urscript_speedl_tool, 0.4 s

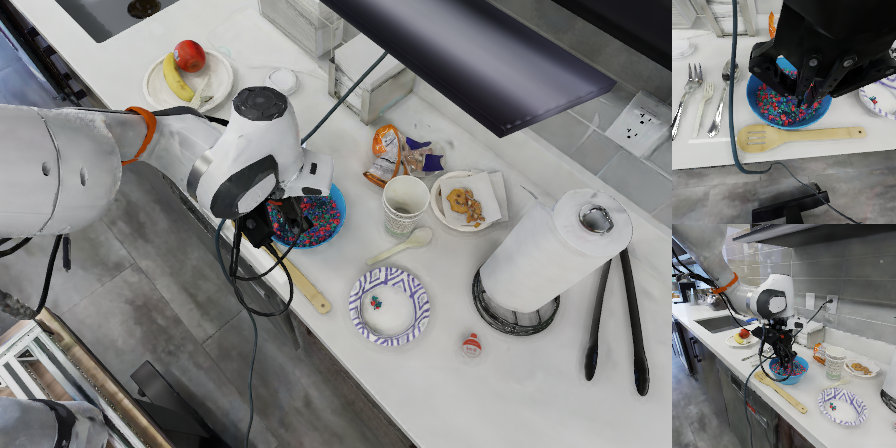R -85 788 396, 3 100 -1, 61 -2 -79, 14. Camera 876, 0 89 45, 100 0 0

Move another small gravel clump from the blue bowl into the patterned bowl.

speedl(in_tool([0.020, 0.119, 0.002, 0.00, -0.01, 0.01]), a=5)
rq_move(255)
